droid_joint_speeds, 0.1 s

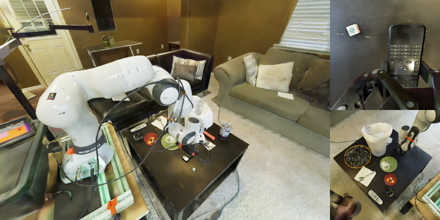R joints -12 77 2 -94 -20 173 -2, 543 -62 44, 1 -1 -100, -20 98 -1, 53. Camera 87 -497 907, 40 70 -59, 86 -52 -3

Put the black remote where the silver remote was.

[-0.50, 0.15, 0.14, 0.44, -0.07, -0.31, -0.62, 0.85]
